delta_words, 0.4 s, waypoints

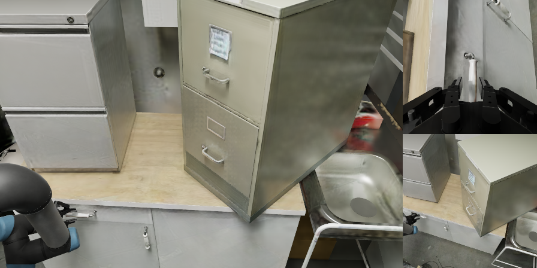R -514 1033 808, 42 62 67, -4 74 -67, 29. Camera 976, 0 61 79, 100 0 0

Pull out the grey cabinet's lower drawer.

R left 7 up 87 near 37 tipaway 9 ccw 4 open 8
